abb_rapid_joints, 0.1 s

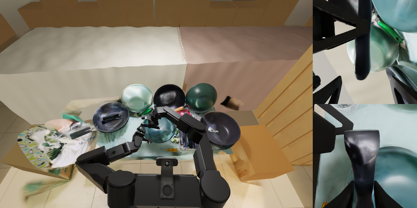R joints -74 1 80 -51 -75 50 65, 492 112 177, -13 41 -90, 99 15 -7, 28. L joints 42 -50 -70 120 -39 -24 -55, 456 179 203, 98 -10 -19, -13 41 -90, 69. Camera -107 37 1171, 64 2 -77, 2 -100 -1
T_ROB_R: MoveAbsJ [-74.2,1.4,79.6,-50.6,-74.6,50.4,65.5], vmax, fine, tool0;
T_ROB_R: g_MoveTo 27.8;
T_ROB_L: MoveAbsJ [41.6,-49.8,-69.5,119.6,-38.7,-23.8,-55.5], vmax, fine, tool0;
T_ROB_L: g_MoveTo 68.5;

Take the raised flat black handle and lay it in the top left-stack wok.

T_ROB_R: MoveAbsJ [-74.2,0.8,79.4,-50.6,-74.8,49.8,65.6], vmax, fine, tool0;
T_ROB_R: g_MoveTo 0.0;
T_ROB_L: MoveAbsJ [42.1,-48.0,-69.6,117.2,-39.5,-23.7,-55.3], vmax, fine, tool0;
T_ROB_L: g_MoveTo 63.9;
